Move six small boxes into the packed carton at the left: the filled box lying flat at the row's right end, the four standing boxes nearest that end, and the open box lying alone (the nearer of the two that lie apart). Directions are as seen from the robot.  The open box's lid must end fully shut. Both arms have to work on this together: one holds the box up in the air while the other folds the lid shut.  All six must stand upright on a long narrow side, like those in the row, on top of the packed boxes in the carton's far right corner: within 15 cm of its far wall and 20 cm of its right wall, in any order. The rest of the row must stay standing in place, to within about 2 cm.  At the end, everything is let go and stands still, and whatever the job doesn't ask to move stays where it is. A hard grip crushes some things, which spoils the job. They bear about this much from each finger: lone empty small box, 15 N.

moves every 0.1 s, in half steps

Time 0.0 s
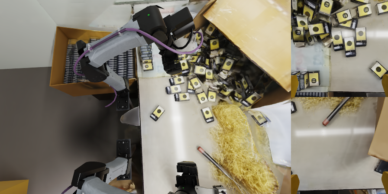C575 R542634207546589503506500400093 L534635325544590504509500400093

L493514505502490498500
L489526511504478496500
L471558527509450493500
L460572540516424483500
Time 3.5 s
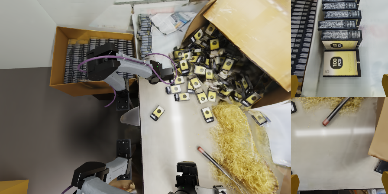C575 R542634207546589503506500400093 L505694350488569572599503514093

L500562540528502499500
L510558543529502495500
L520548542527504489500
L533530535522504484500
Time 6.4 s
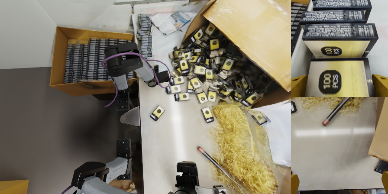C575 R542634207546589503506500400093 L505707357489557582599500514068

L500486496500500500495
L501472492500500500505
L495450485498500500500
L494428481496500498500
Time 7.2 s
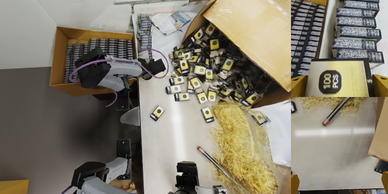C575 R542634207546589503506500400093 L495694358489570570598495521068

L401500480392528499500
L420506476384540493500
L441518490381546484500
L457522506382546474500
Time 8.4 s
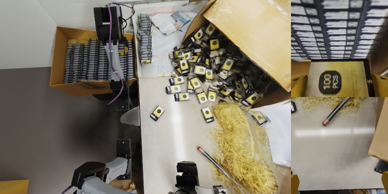C575 R542634207546589503506500400093 L458706380498587451600506506068

L520468462475500486500
L519474468479498486500
L519476474483496488500
L518478478485496488500
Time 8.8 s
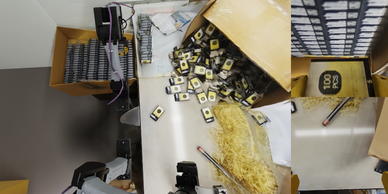C575 R542634207546589503506500400093 L458704378499585448600505505068

L518482480487496489500
L514486481489498491500
L510492485491498493500
L505494490494498497500
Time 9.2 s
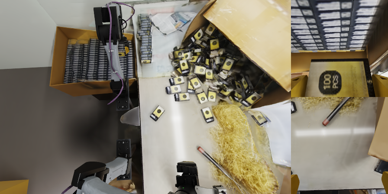C575 R542634207546589503506500400093 L460702376503583444600501506068

L502498496
hold
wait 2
L497516506
L497532510
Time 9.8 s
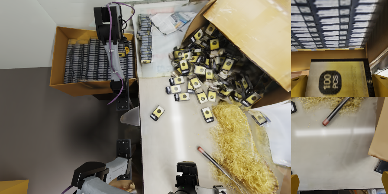C575 R542634207546589503506500400093 L460702375503582442600500506068

L496562518
L493588527
L492600537508500501500
L492600541512500501500
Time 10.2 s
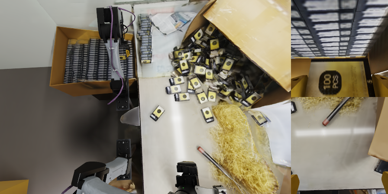C575 R542634207546589503506500400093 L460714376504579438600500507068

L492580537514500501500
L495562532514500501500
L495548526514502501500
L496542522512502501500
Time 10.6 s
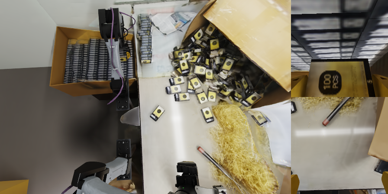C575 R542634207546589503506500400093 L460722378504580440600500507068

L496534518510502501500
L497526514508502501500
L497518514508502501500
L497514514508502501500
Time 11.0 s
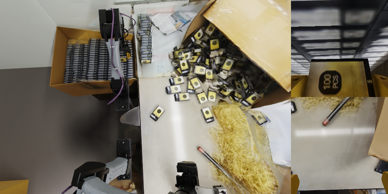C575 R542634207546589503506500400093 L460724378504580440600500507068

L497512514508502501500
L497512510506500503500
L497508506
L497508508
L497508508
L497508506
L499508506
L499508506
L499508506
L499508506
L499508506
L499508506
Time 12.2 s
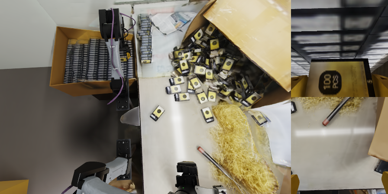C575 R542634207546589503506500400093 L460725379504581441600500507068

L499508506504500500526
L499506506504500500526
L500498498500500500516
L502482484492500499500
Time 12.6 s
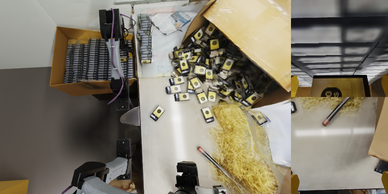C575 R542634207546589503506500400093 L460729383503585447600500507093

L502478478490500499500
L502478478490500499500
L502460478490500499500
L502442480490500499500
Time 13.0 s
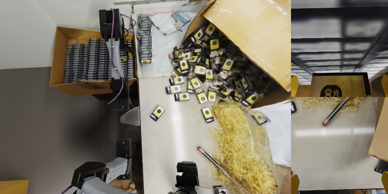C575 R542634207546589503506500400093 L460728381504583445600500507093

L504394484498500500500
L505350490510500501500
L517324492538500502500
L528324481558500504500
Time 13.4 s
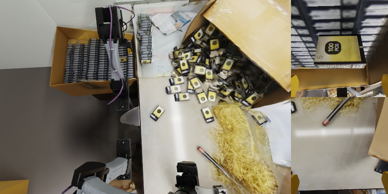C575 R542634207546589503506500400093 L460709380503588452600501508093

L563366468560496500500
L596414479561496496500
L640454486563492488500
L668470484568488483500
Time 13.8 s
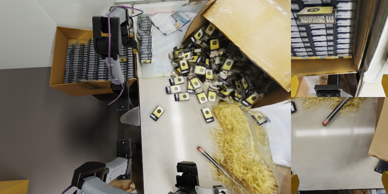C575 R542634207546589503506500400093 L474694370501597476600500506093

L676466489574482479500
L675458501579478476500
L639464518565476476500
L604472526552476479500
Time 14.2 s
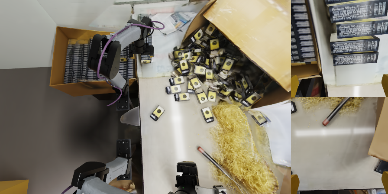C575 R542634207546589503506500400093 L498690363508600504599492506093

L559480536536480483500
L531482535527484489500
L521480534523490490500
L519480530523496490500
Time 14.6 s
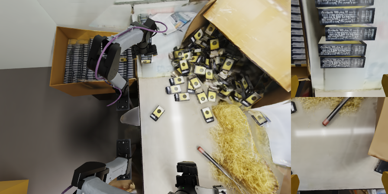C575 R542634207546589503506500400093 L501691364509599510598490514093

L519480528521500490500
L520480526521502492500
L518482524517502492500
L512488517513500495500
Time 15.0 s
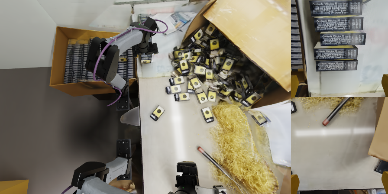C575 R542634207546589503506500400093 L502688366512598516598486513093

L507496513506500497500
L503500506
hold
hold
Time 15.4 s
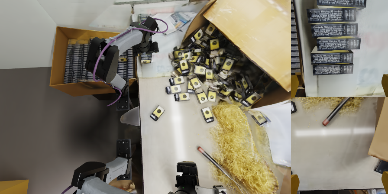C575 R542634207546589503506500400093 L503688368513597519598485513093

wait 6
L498516496493504505500
L496530496489510509500
L497554494483512514500
L495576493476516518500
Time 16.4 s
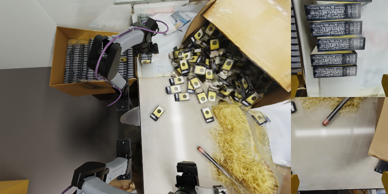C575 R542634207546589503506500400093 L503692367509599514599489511093

L496580496474512518500
L498574498476510516500
L500560500481506512500
L502548504485504509500
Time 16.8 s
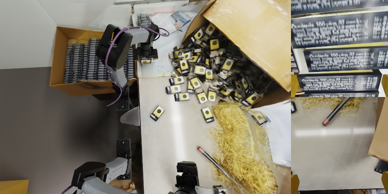C575 R542634207546589503506500400093 L502704366501600501600499508093

L505526509491502505500
L507512511
L507500511
L507498513
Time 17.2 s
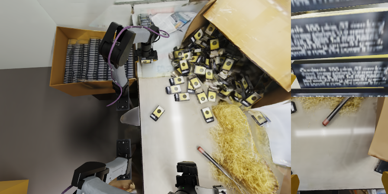C575 R542634207546589503506500400093 L501706365500600498600501508093

L507498511
L507498511
L505500509
hold
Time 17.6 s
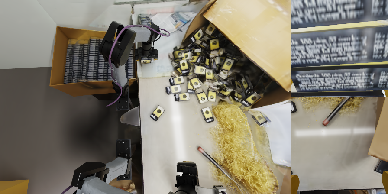C575 R542634207546589503506500400093 L503706367500600499600500508093

hold
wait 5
L498500496
hold
hold
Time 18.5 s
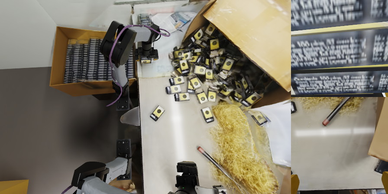C575 R542634207546589503506500400093 L503706367500600499600500507093

L498500498500500500492
L498500498500500500492
L500500498500500500484
L498500498500500500484
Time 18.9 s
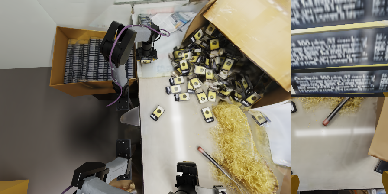C575 R542634207546589503506500400093 L503706367500600499600500507076

L498500498500500500484
L500500498500500500484
L500500500500500500484
L500500500500500500484
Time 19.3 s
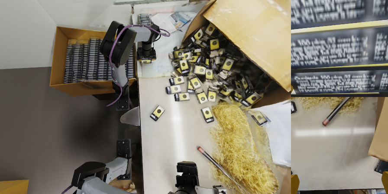C575 R542634207546589503506500400093 L502706367500600499600500507066

L500500500500500500492
L500500500500500500492
L501488494500500500492
L501474488
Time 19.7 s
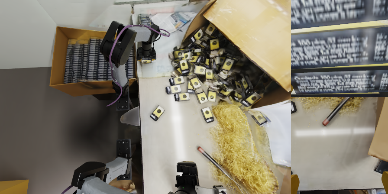C575 R542634207546589503506500400093 L502706367500600498600501507066

L500444482
L502414480
L487406485
L471414485504498496490
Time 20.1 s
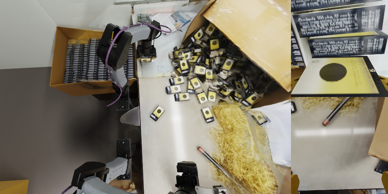C575 R542634207546589503506500400093 L502697365500600499600500506066

L420450478
L380478478
L350518491
L343548501498506502490
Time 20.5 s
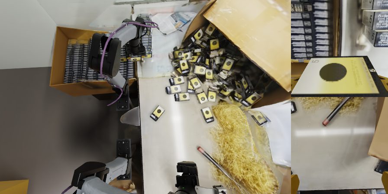C575 R542634207546589503506500400093 L483694363500600497599501513066

L359568522500512500490
L375574546506518499490
L413564552510520499490
L437552544510520499490
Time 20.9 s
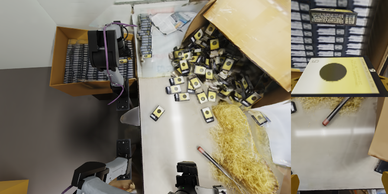C575 R542634207546589503506500400093 L463704366500600494599500514066

L469528529512516499490
L486516521510512501490
L495510512506506501490
L495510506
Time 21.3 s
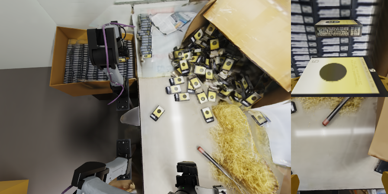C575 R542634207546589503506500400093 L461706369500600497600500508066

L496510504
L496510504
L496508502
L498506500
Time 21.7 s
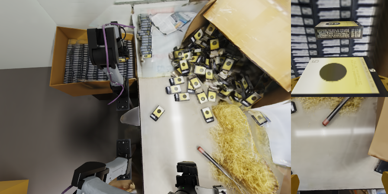C575 R542634207546589503506500400093 L461707369500600498600500507066

hold
hold
hold
hold
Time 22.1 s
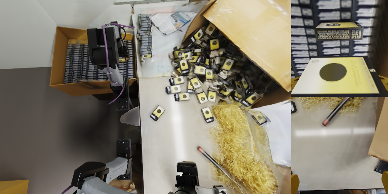C575 R542634207546589503506500400093 L460707370500600499600500507066

hold
L500514500
L500528500
L498542500
L500548504
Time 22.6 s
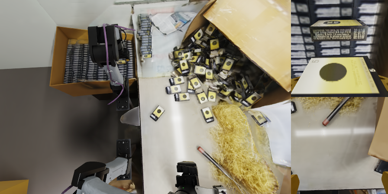C575 R542634207546589503506500400093 L461712368500600496600500507066

L499548510
L499546514506500501490
L498546516508500501490
L498546516508500501490
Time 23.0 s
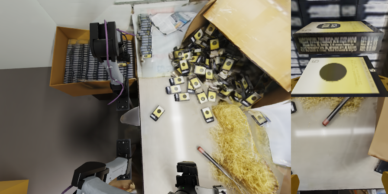C575 R542634207546589503506500400093 L461720368500600496600500507066

L499538514508500501490
L498530516506500501490
L498520516506500501490
L499518514506500501490
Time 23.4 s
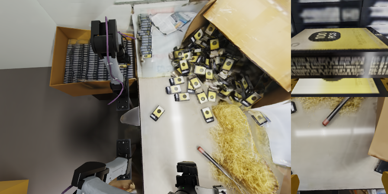C575 R542634207546589503506500400093 L460725369500600497600500507066

L499510510
L499506506
L500502504
L500502504
L500502504
L500502504
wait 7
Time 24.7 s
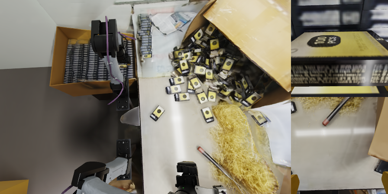C575 R542634207546589503506500400093 L460726369500600498600500507066

L500502502500500500529
L500502502500500500529
L500500500500500500519
L500494496
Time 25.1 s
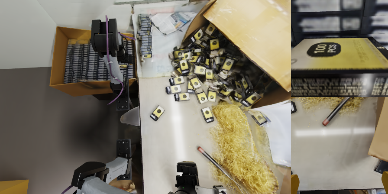C575 R542634207546589503506500400093 L460727370500600499600500507093

L501494494
L501494494
L501478494
L501460494
L500412496
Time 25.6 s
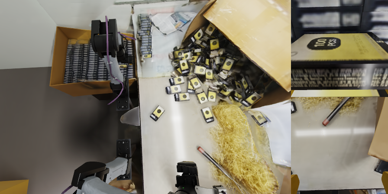C575 R542634207546589503506500400093 L460725369500600498600500507093

L500368502
L511346509
L524348504
L565384492498498496500
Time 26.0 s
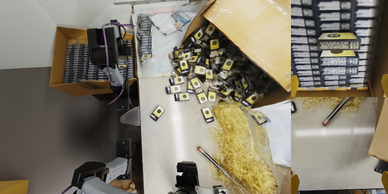C575 R542634207546589503506500400093 L461704374500600504600500507093

L604412488499496492500
L643430498505494488500
L661434514513488485500
L664434528520482484500
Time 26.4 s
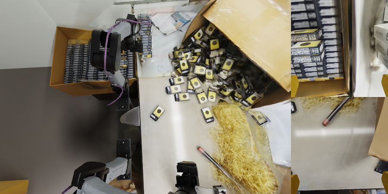C575 R542634207546589503506500400093 L482696374502600507600498502093

L660434532522478482500
L622446528518478484500
L588460523511480487500
L547480517505482490500
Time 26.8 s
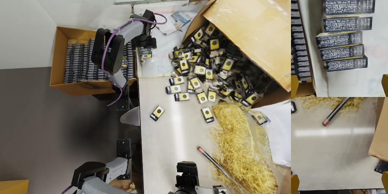C575 R542634207546589503506500400093 L500689376508599515599491507093

L527488515503488494500
L519488514503492494500
L519488514504496496500
L519488514504498496500
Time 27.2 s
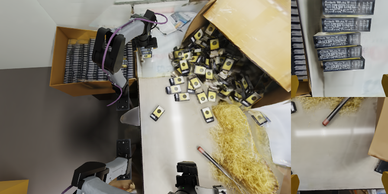C575 R542634207546589503506500400093 L501689377508599515599490511093

L519486514504498496500
L515488512
L510494505
hold
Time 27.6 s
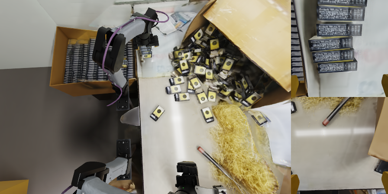C575 R542634207546589503506500400093 L503687378510598517599488512093

hold
hold
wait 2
L500516500496500502500
L498530500491500505500
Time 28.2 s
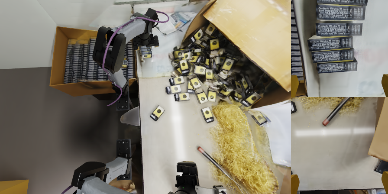C575 R542634207546589503506500400093 L503688378509598515599489512093

L498554498485502509500
L498568498481502510500
L500568502481502510500
L502564504485502509500
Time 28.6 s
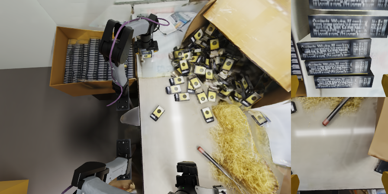C575 R542634207546589503506500400093 L502700376502600503599498513093

L503550508489502505500
L503540508494500503500
L503524506
L501512506
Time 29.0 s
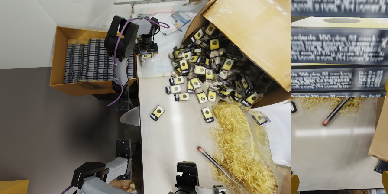C575 R542634207546589503506500400093 L503706377499600498599501513093

L501502506
L502500504
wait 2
L500500502500502500492
L500500502500502500492
